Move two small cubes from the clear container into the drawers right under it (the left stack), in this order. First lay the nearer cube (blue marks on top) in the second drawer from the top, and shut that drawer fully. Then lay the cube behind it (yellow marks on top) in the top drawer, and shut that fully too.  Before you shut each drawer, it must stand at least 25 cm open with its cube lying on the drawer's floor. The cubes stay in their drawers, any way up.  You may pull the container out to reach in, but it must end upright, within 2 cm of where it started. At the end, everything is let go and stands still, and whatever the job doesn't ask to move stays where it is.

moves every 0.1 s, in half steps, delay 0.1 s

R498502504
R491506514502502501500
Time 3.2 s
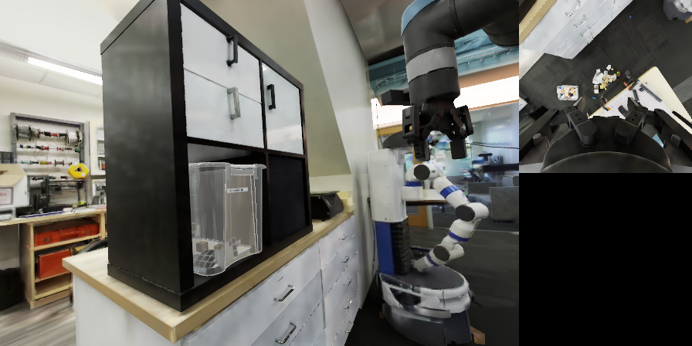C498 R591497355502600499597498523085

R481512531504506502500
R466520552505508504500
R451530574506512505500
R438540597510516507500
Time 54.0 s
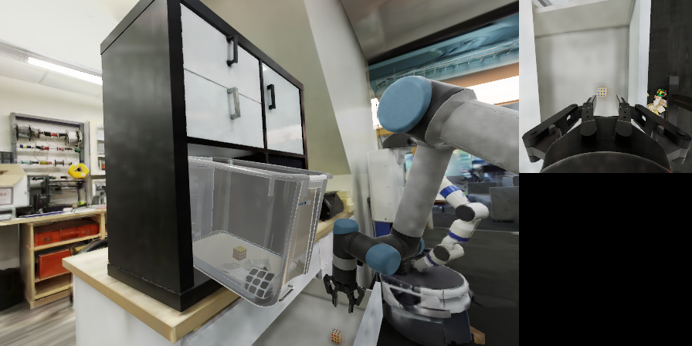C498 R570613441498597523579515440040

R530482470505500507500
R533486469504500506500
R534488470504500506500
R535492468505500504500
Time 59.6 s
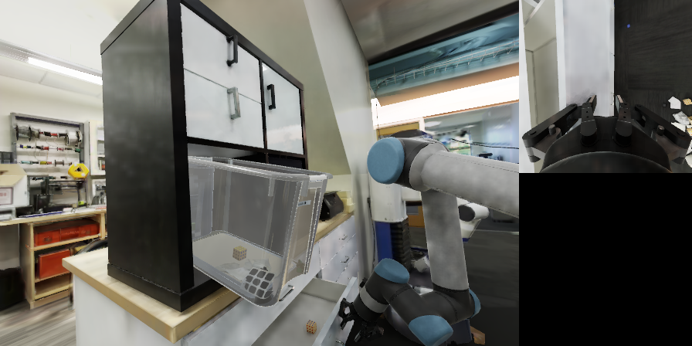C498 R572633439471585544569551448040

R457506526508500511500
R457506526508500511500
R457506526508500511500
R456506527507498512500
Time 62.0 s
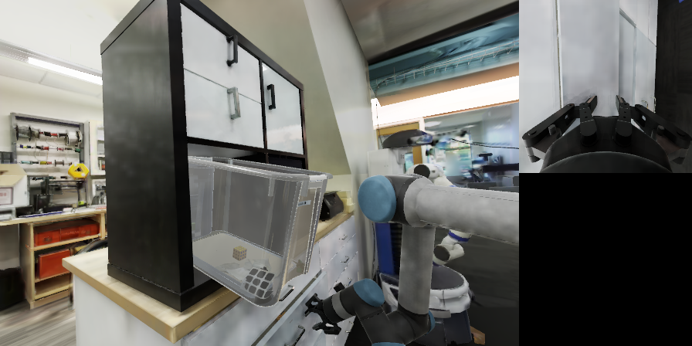C498 R544634460450562560550577462040

R457504526
R457506526
R457506524
R474506512
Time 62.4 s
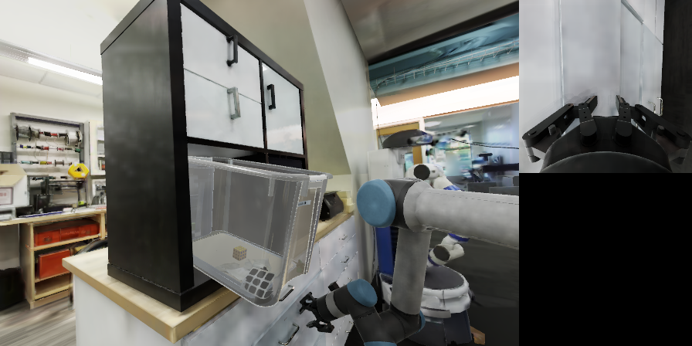C498 R539634464449561561549579463040

R489506499
R505506489
R513506482
R513506482
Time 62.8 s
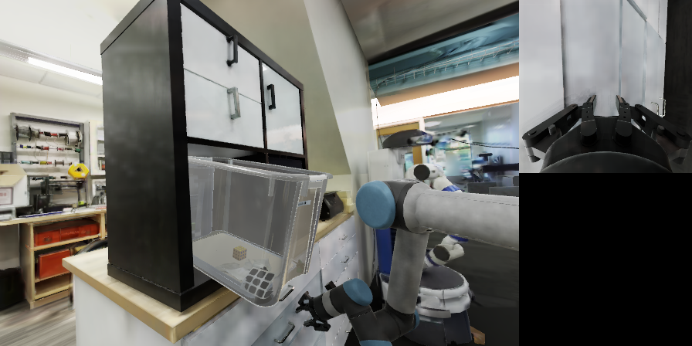C498 R537634465449560561549579463040

R511504487
R503502495
R497500501
R493500505
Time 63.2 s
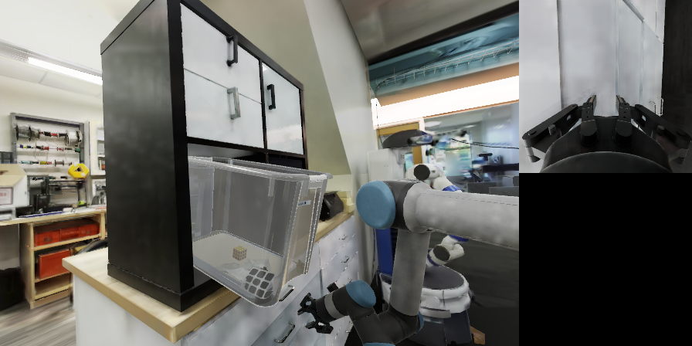C498 R538635463449561561549579463040

R489500508
R487500509
R485502508
R485502508
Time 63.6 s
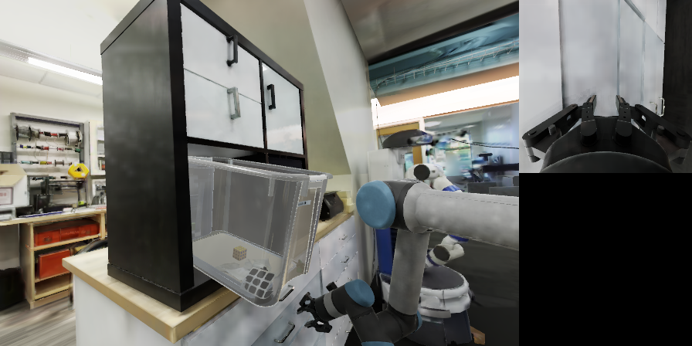C498 R538635464449560561549579463040

R483504507
R483506507
R484508506
R488508503
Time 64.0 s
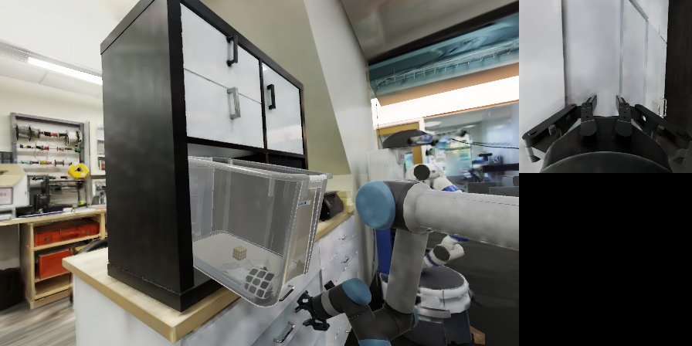C498 R536634466449560561549579463040

R491508500
R494508499
R495508497
R505504489
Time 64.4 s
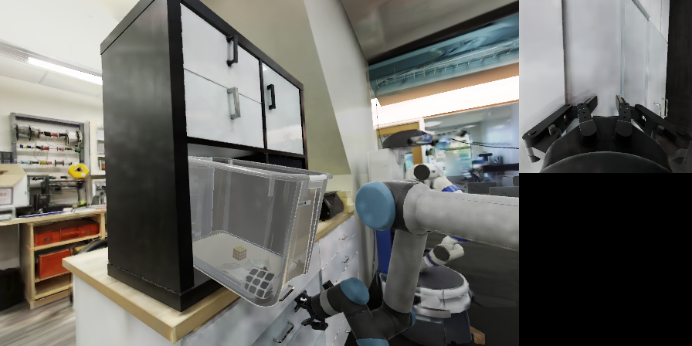C498 R535634467449560561549579463040

R516500481
R526494475
R532490471
R537484474
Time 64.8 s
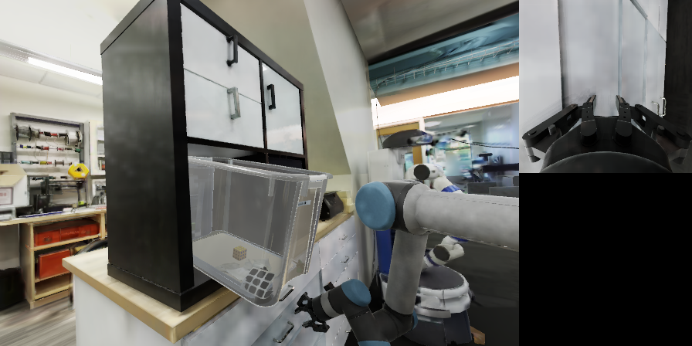C498 R536635465449561561549579463040

R536482475
R535476475500500500482
R532472475500500500482
R526466475500500500482
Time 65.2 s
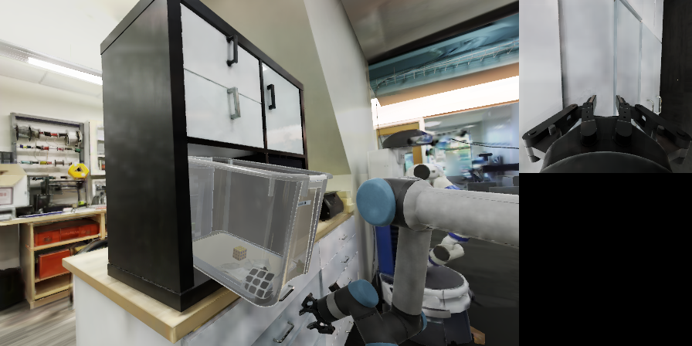C498 R540634461449561560549578462040

R519462474
R512458475502500501490
R506454474
R499452475
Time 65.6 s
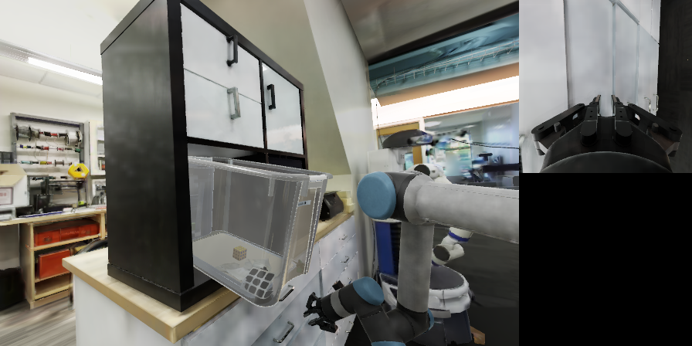C498 R542631457449561560550578462022

R495452473
R493452474
R493452474
R493452474
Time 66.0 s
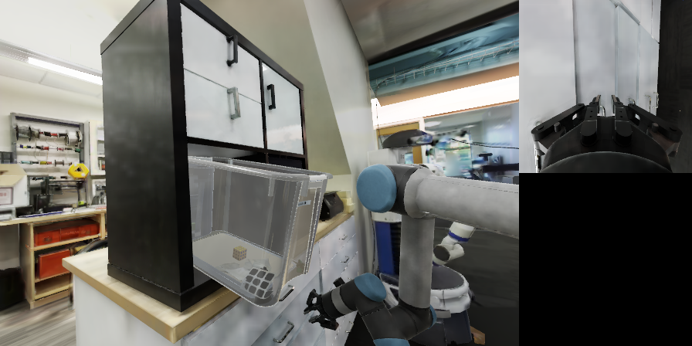C498 R542626454449561560549578462022

R493454474
R493454474
R493454474
R493454474
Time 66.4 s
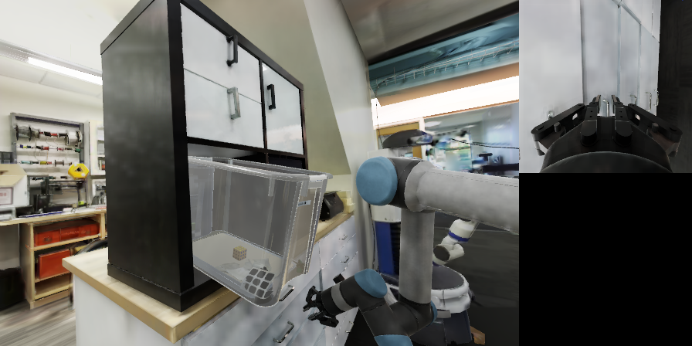C498 R541622451449561560549578463022

R493454474
R493454474
R491452473
R491452473
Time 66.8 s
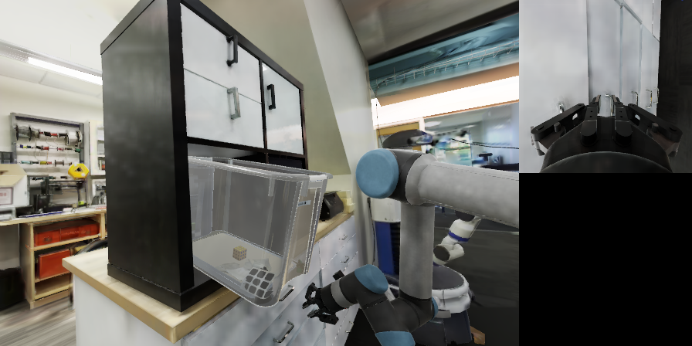C498 R540617447449561560549578463022

R491452473
R492452471
R492452471
R492452471
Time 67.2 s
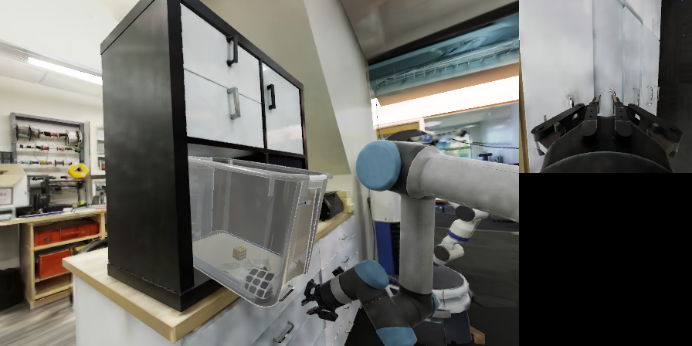C498 R538613444449561560549578463022

R493454474
R492454476
R493454477
R493452479499498502500
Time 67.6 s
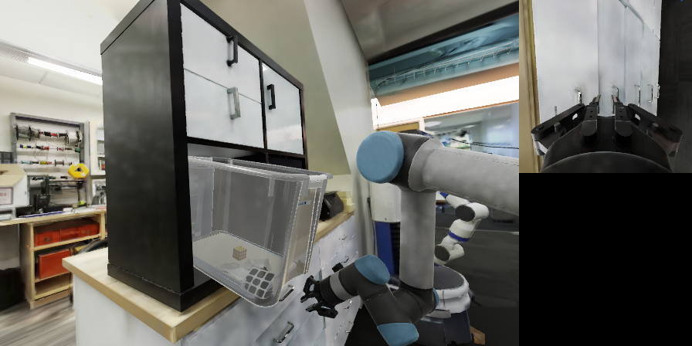C498 R537608441449561560549578463022

R492450480497496501500
R490450484495494502500
R491448487495492502500
R490448493492490503500
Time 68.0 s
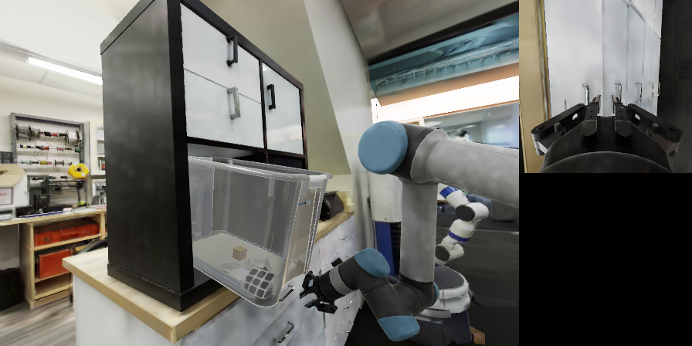C498 R536603438448562559550578462022

R490446497491486505500
R491446500489486504500
R492444503488484506500
R493444505488484506500
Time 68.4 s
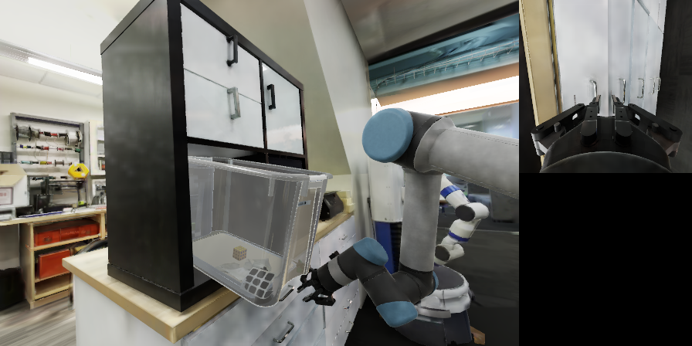C498 R534597437444563554550577462022

R495448506488486506500
R497458505492490503500
R500470504495494502500
R503480504
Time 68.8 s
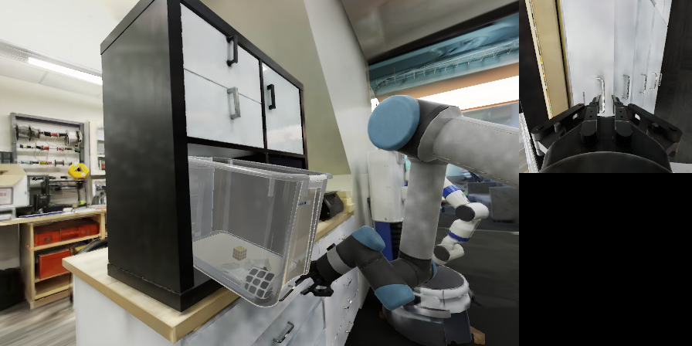C498 R533592438440564547551577461022

R503486504
R504490502
R504492502
R504494502
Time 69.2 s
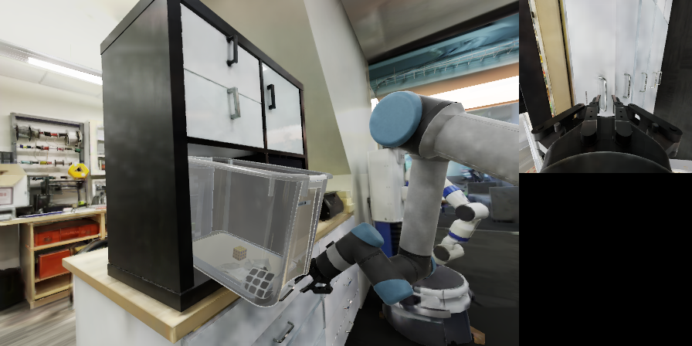C498 R533591438439565546552576461022

R504496502
hold
hold
hold
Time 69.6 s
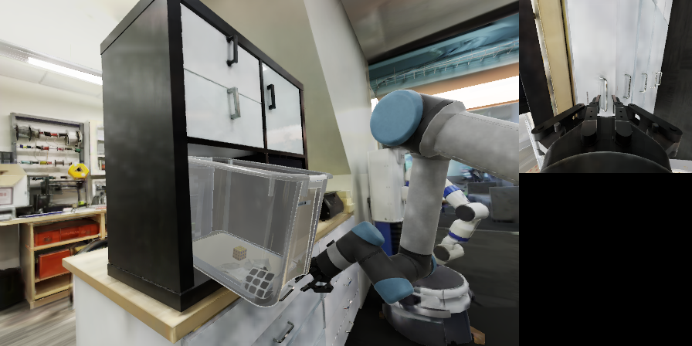C498 R533590438439565546551576461022

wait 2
R491508505
R484516510
R477524516
R472532517
R469536518
R472534516
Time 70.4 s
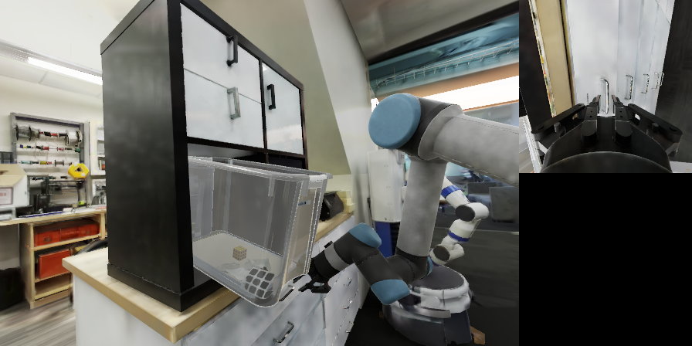C498 R531592440439564546551577461022

R472534517
R472534517
R469536518
R472536516
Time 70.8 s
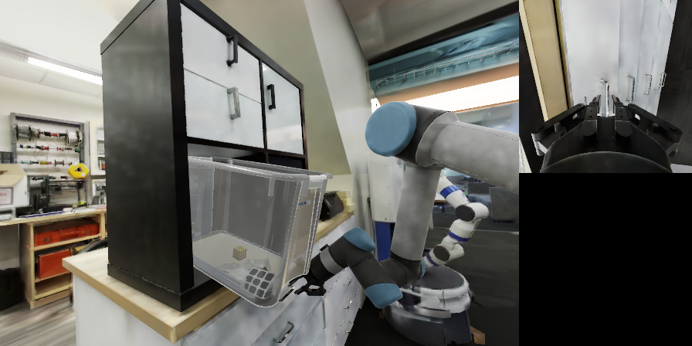C498 R528595443439564546551577461022

R476532513
R480528510
R484522506
R488518503
